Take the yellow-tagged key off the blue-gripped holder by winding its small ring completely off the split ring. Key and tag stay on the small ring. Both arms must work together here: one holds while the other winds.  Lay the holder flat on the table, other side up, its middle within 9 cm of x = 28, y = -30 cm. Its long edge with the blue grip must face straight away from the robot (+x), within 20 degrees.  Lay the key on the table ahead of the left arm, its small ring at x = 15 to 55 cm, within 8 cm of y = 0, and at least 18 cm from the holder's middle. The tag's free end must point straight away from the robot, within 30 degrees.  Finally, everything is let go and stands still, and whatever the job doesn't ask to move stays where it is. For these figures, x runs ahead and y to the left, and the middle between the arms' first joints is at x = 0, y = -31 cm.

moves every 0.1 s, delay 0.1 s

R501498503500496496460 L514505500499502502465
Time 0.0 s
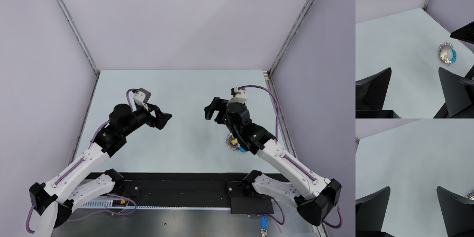C558 R536673369478537590593537507085 L481665362568517572573476436085

R502496507500492493460 L528510500498504504465
R503494510501489489461 L540513502497505505474
R505489513502487487489 L545510504498505505500
R503482513504484487493 L543500508501502503500
R502479513505483488500 L542489509504502500500
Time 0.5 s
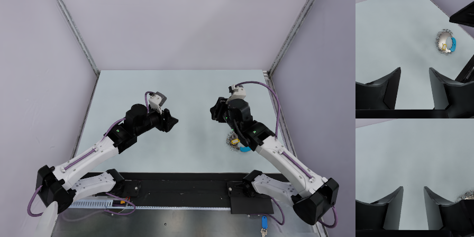C558 R537675371475542587595529513037 L492677361571531564571477433050

R503479512506483488500 L544483510505502498500
R503480511506482488500 L545486511505502498500
R503480511507482488500 L545490510504502499500
R504479512508482488500 L546492509504502499500
R505478512509481488500 L546491508504502499500
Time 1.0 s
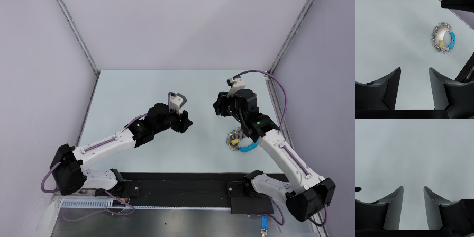C558 R540672376466544583594517530037 L508683361572538559568481429050

R505478512509481488500 L547491508504502498500
R506476512510481489500 L547493507504502498500
R505475512511481489500 L547495507504502498500
R506476511511481490500 L547496506504502499500
R507475511512482490500 L548496505504503499500
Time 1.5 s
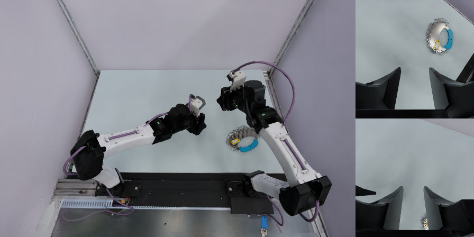C558 R543668380457543579588503547037 L524689362572543554565484426050

R507475511512482490500 L548497504504503499500
R507474510513482490500 L547498504504503499500
R508473510514482491500 L547501503504503500500
R509474509514482491500 L547502501504503500500
R509474509515482491500 L546503500504503501500
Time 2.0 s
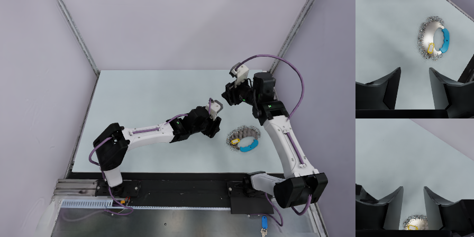C558 R548663385448540575579489561037 L541697361573547550562486423050

R509473508515482491500 L544506498504504501500
R509473507516482492500 L543508497504504502500
R510473506516483492500 L541511497503504503500
R510472505517483493500 L541513495503504504500
R510472505517483493500 L540514494503504504500
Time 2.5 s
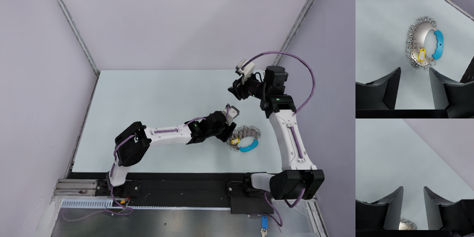C558 R553657388440536572568475569037 L555703359574549546558489419050

R510472504517483493500 L539515493503504505500
R511472503518484493500 L538517491503504505500
R511472502518484493500 L537518490504504505500
R510473501517485494500 L533517490504504505500
R506477499514488496500 L523511493503503504500
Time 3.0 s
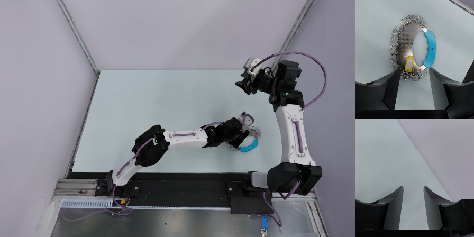C558 R559650391432528568554457572037 L572714354573554541553493416050

R504480498512489497500 L519507495503503504500
R503483497511491497500 L516504496503502503500
R505482498510492497500 L517502496504502502500
R505483498509493498500 L515504497504502502500
R504483498508493498500 L512504495503502502500
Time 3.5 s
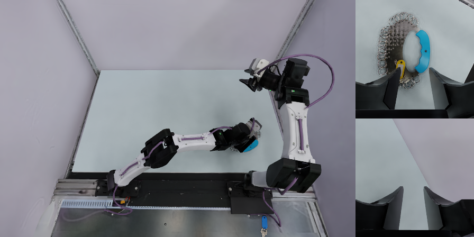C558 R562646392427523564546446571037 L578720352572557539550496414050

R503486498507494499500 L511502496503502501500
R502487498506495499500 L510498498503501501500
R503488498506495499500 L511496500503501500500
R503488498506496499500 L512496499503501500500
R504488498506496499500 L510498499503501500500
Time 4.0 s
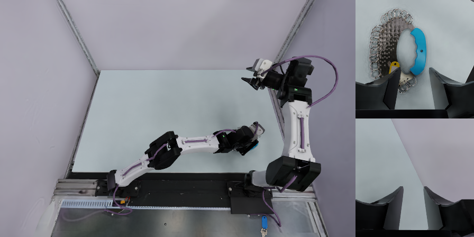C558 R563644392425521563542442570037 L581724350571559538548498412050

R502489498505496499500 L507497499
R501489498504497499500 L505495500
R501490499503497500500 L505493501
R501491498502498500500 L505491502
R500492498 L506490502503500499500
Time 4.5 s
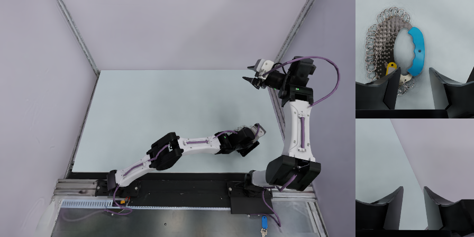C558 R564643392424519562540439568037 L582726349571560537548499412050

R500493498 L505492502
R500496498 L503495501
hold
L498503500
L499503500
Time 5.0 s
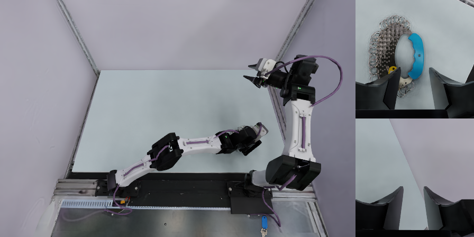C558 R564641391423518561539438568037 L584723349572558539547500412050

L499503500
L500502500
hold
hold
hold
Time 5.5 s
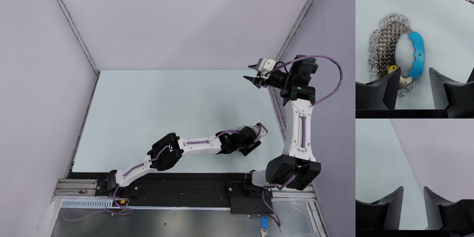C558 R564641391423518561539438568037 L583724349571559539548501412050

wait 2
L506505501500500498500
L512512502
L517518503500500497500
L519519503501500497500
L515513501501501497500
L515505501501501496500
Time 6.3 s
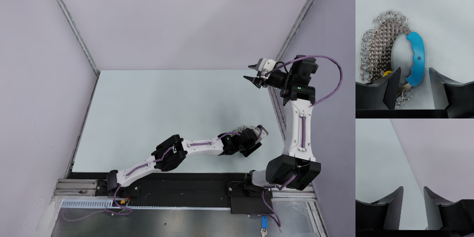C558 R564641391423518561539438568037 L587731350570559539547501412050

L515499501501501495500
L516496502502500494500
L513499501501500495500
L510501500501501497500
L508501500501501497500
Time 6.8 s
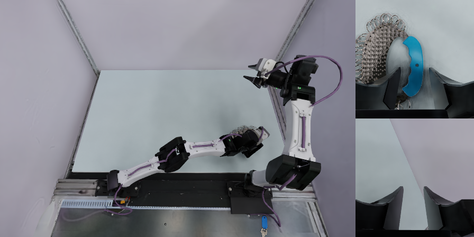C558 R564641391423518561539438568037 L590734351572558539547501412050

L506500500501500497500
L504501499
L505502499501500497500
L504502500501500497460
L503504500500500498460
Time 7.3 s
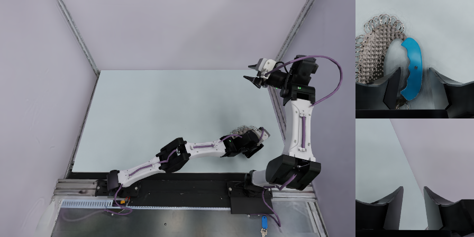C558 R564641391423518561539438568037 L591735351573557539547500412045

L502504500500500499460
L501504500500500499474
L501504500500500499474
L501504500500500499474
L501504500
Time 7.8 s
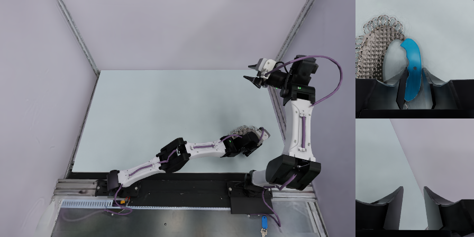C558 R564641391423518561539438568037 L592735351573556539547500412026

L501504500
L500504499
L499504499
L499505499
L498505498
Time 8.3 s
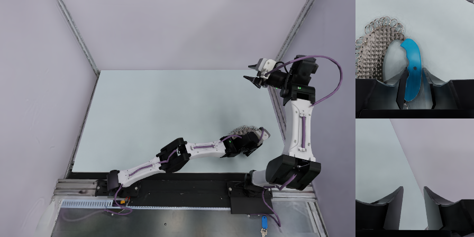C558 R564641391423519561539438568037 L593735351574554540547500412026

L498504498
L498504498
L497504498
L497504498
L497504498
L497504498
L497504499
L497504499
L497504499
L497503499
L497504499
L497503499
L497503499
L497503499
L498503499
L498496499
L498489499
L483486501498502500490
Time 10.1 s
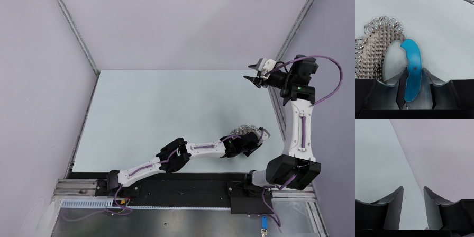C558 R564641392423518561539438568037 L593735351574554540547500412026

L470482504496504498490
L461480506495506496490
R494512506501497500500 L462475510493507493490
R488525512501494501500 L466473518493507490490
R483537518501492501500 L466470520493507489490
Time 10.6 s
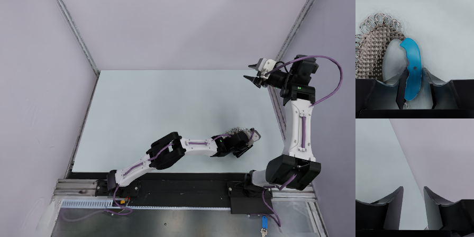C558 R564641392423518561539437567037 L579735348574559532542496409027

R478547518500490502500 L466467520492507488490
R476548517501490502500 L467464518491507487490
R476546514502490502500 L469461516491508486490
R474543509502489503500 L471458515491508485490
R473542505502489503500 L472456514492508484486
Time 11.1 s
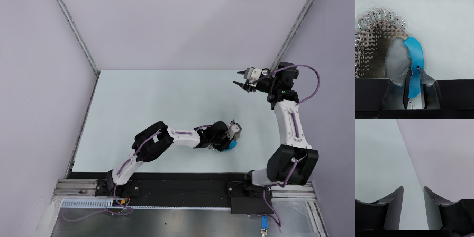C558 R557657398418517554533436570037 L559735353576562519537482409007

R472543502502488503500 L476451512493509483500
R471543497502488503500 L478444513494510481500
R500500500500500500500 L500500500500500500500
R500500500500500500500 L500500500500500500500
R503491500 L508500500
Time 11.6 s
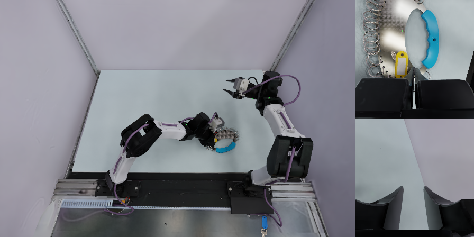C558 R549670399413515547527435571037 L543735354577563506533467412000

R501500498 L507498500
R500505497 L505498504
R500504497 L504498506
R500505497 L504498506
R500504497 L504498506
R500505497 L505492505
R500504497 L505487504
R500504497 L505481504
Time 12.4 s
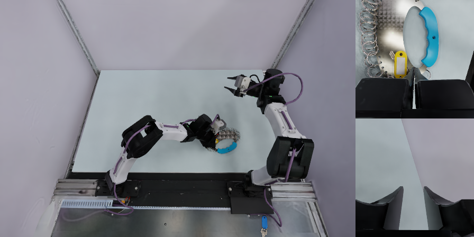C558 R550667400413515548527434570037 L545735353577564506534468411000

R500503498 L505476504
R500503499 L512472502505500501540
R501503499 L520468500510499502540
R501502500 L528468499514498503540
L533473500518498505513
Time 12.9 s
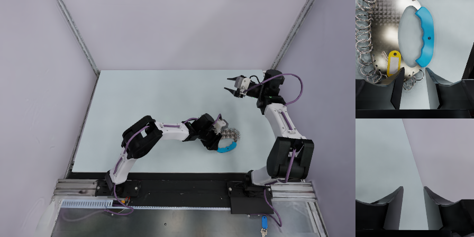C558 R550668399413515547527434570037 L546734351573568506535470411038

L529474506516498501509
L529478510516498500500
L524481511514497500500
L527480513515497499500
L526476513513498497500
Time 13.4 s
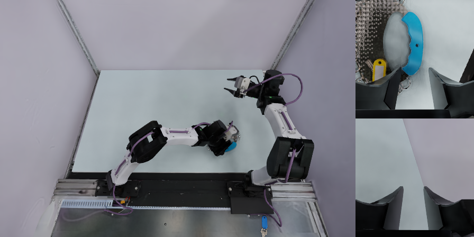C558 R550668399413516547527435571037 L552734347565574514538484409049

L525474510512499496500
L525473509511500495500
L526474510511500495500
L526474509511500495500
L526475508511500495500
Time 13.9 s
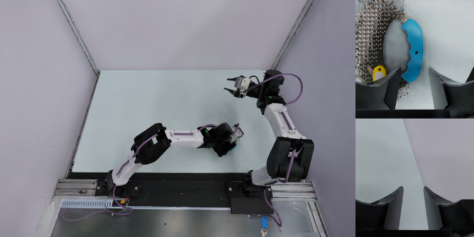C558 R550668399413516547527435571037 L555735347561576520539492408049

L526474508511500494500
L524473509510500493500
L521473510508499493500
L519472511507499492500
L519471511507500492500
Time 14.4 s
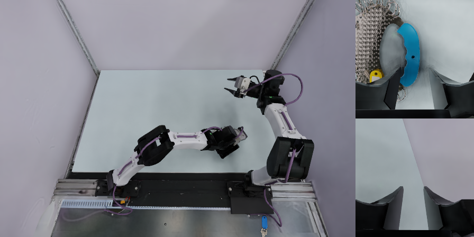C558 R550668399413516547527435571037 L557736346559577523539498408049

L519472511506500491500
L519471510506500491500
L518474509506500491500
L514480507504500493500
L509486504503500495500
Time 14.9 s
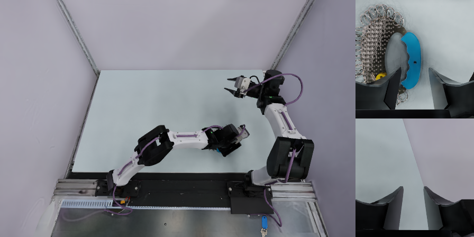C558 R550668399413516547527435571037 L560732348561575525539500408049

L506489502502500496500
L504493500
L501495499
L500497499
L498498499
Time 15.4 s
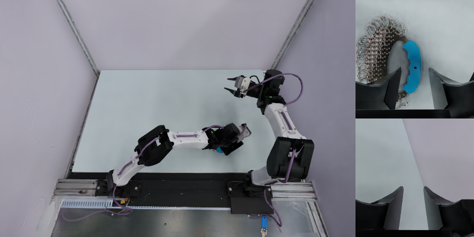C558 R550668399413515547527435571037 L563730349564571528539501408049

L498498499
L498498499
L498498499
L498498499
L498498499
L498499499
L498499499
L498500499
L498501500
L498502500
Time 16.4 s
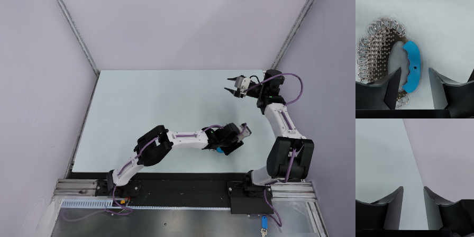C558 R550668399413515547527435571037 L563728349565571528539501408049

L499502500
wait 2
L498507499499501501500
L497513499498502502500
L497513499498502502500
L497515499498503502500
L498517497498503502500
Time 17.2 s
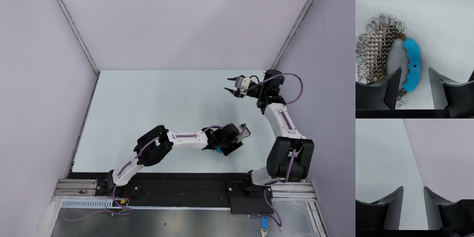C558 R550668399413515547527435571037 L562730349564572527539500408049

L497519497498504502500
L499518498499503502500
L500517499499503501500
L501517501
L501519501
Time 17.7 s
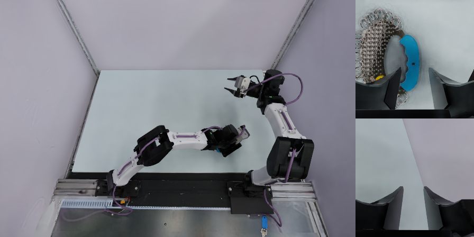C558 R550668399413515547527435571037 L561732348564573525537500407049

L501521501
L501520501499502501460
L501520501499502501460
L500520501499502502461
L499520501499501502489
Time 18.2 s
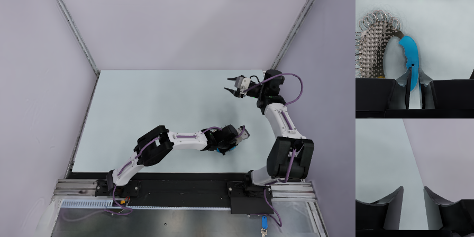C558 R550668399413515547527435571037 L561732347565572525537499407007

L499520501
L499520501
L499520501
L498518501499501503500
L498512501
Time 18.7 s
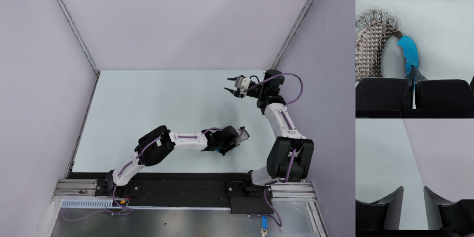C558 R550668399413515547527435571037 L562735347565572524536499407000

L497507501
L496507501
L496506501
L496506501
L496506501
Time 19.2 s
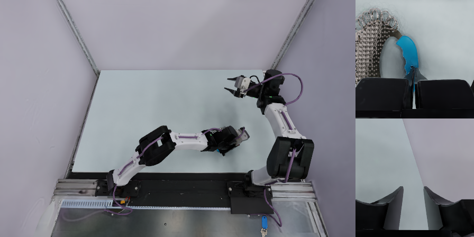C558 R550668399413515547527435571037 L562735347565572524535499406000

L496506501
L496506501
L496506501
L496505501
L496505500
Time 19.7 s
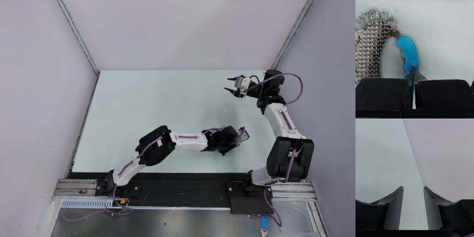C558 R550668399413515547527435571037 L562735347566572523535499406000

L497505500
L497505500
L496505500
L496505499
L495505499
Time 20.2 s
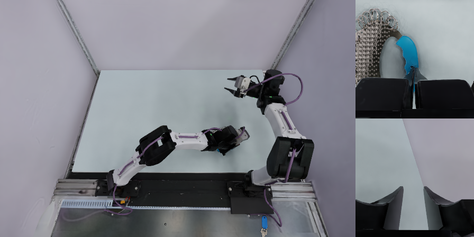C558 R550668399413515547527435571037 L563735348566572523535499406000

L495505499
L495505499500500502540
L496505499500500502540
L495505499500500502538
L494506499500499503507
L494506499
L494505499
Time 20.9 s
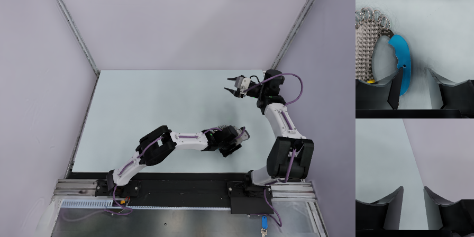C558 R550668399413515547527435571037 L563735348566571523534499406042

L494505499
L494505499
L494507500
L495508500
L495508501
L495510501
L495510500
L495510500
L494510500
L494510500
L494510500
L494510500
L494510500
L494510500
L494510500
L494510500
L494510500
L494510500
L494510500
L495504500
L495498500
L495493500
L496486501
L496486504499499501505
L497487507499499500505
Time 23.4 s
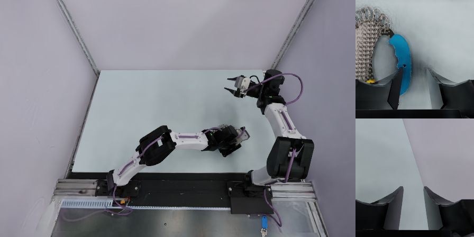C558 R550668399413515547527435571037 L562735348565573524535500406042

L499486509
L500486512
L501486514
L502487514
L504487512500500497500
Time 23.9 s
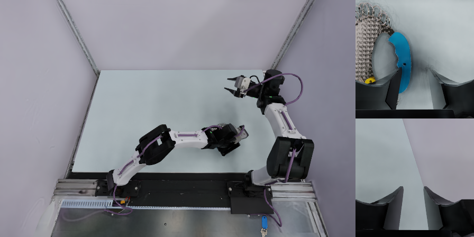C558 R550668399413515547527435571037 L560735350562575524536500407046

L507487508500501496500
L508487506501501495500
L509487504501501495500
L509487504501501495500
L510486504501501495500
L509487504501501495500
L509487504501501495500
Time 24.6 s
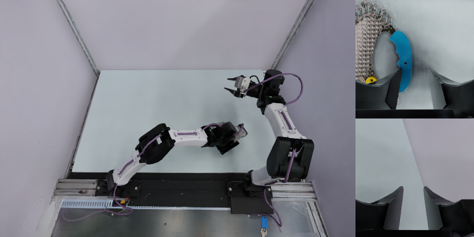C558 R550668399413515547527435571037 L559735352560576524536500407046

L509487503501501495500
L509488502501501495500
L509488501501501495500
L509488500501501495500
L509488500501501496500
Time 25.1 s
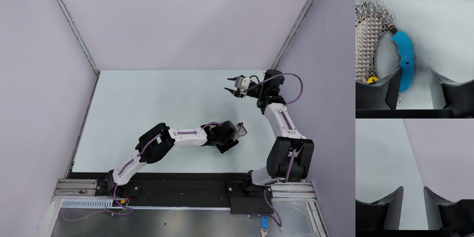C558 R550668399413515547527435571037 L558735353561576524537500407046

L509488500501501496500
L509489500501501496500
L507490500501500496500
L505493499501500497500
L504494499
L502495499
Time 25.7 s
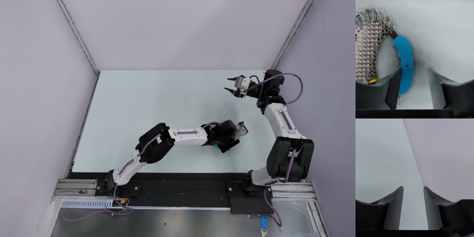C558 R550668399413515547527435571037 L560734353562574524536499407046

L501496498
L501497498
L500497498
L500497498
L499498498
L499498499
L499498499
L499498500
L499498500
L499498500
L499498500
L499498500
L499498500
L499498500
L496498503500501500507
L493497507500501500507
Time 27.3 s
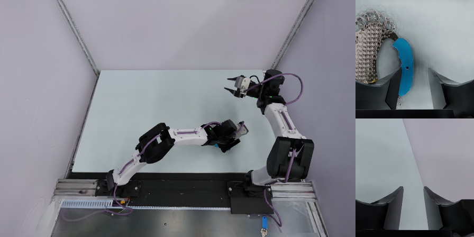C558 R550668399413515547527435571037 L561733353563573524536499407047

L491498510500502500506
L491498513
L493499513
L495500510
L497505506
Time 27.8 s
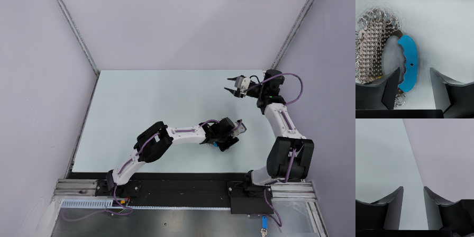C558 R550668399413515547527435571037 L559732355563574524536499407053

L499509502
L499512502
L500512503
L500513503
L500514503
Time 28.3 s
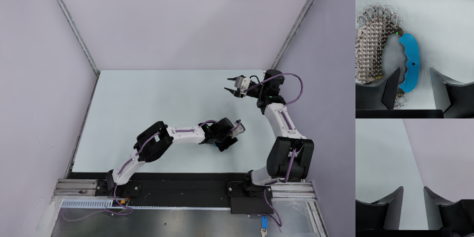C558 R550668399413515547527435571037 L558734356564573524536499407053

L500515503
L500517503
L499518503
L499519502
L498519502500502502500
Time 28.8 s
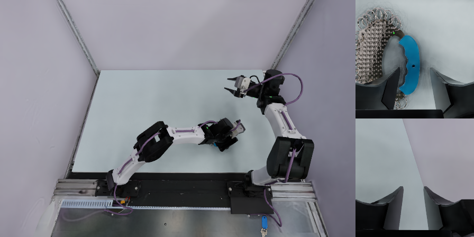C558 R550668399413515547527435571037 L559734356565572524536499407053

L497519502500502503500
L497519502500502503500
L497519502499502503500
L497519502499502503500
L497518501499502503500
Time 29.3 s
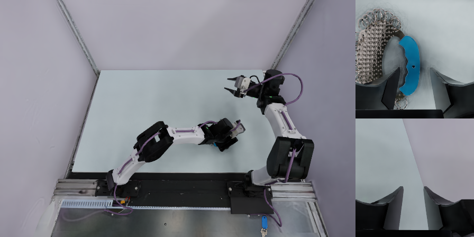C558 R550668399413515547527435571037 L559734356566572524535499406053

L497518502499501503500
L497513502
L498507501
L497507500
L497507500
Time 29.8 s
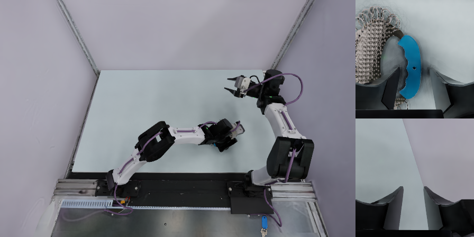C558 R550668399413515547527435571037 L559737356566572523534499406053

L497507499
L497507499
L496506499
L496506499
L497506499
L496506499
L497506499
L496506499
L496506499
L496506499499500502460
L496506499499500502460
